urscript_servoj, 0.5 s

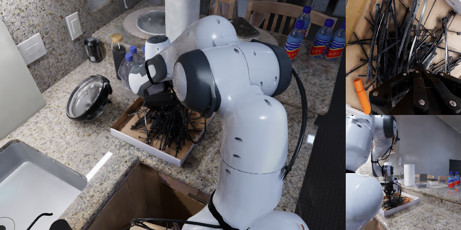R joints 18 22 16 -114 -10 136 22, 506 331 67, 0 0 -100, -33 94 0, 3. Camera -244 78 871, 68 19 -71, 26 -96 0
servoj([0.3095, 0.3888, 0.2860, -1.9974, -0.1756, 2.3682, 0.3883])
rq_move(245)

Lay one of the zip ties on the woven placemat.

servoj([0.2986, 0.3062, 0.2985, -2.0569, -0.1442, 2.3485, 0.3724])
rq_move(255)
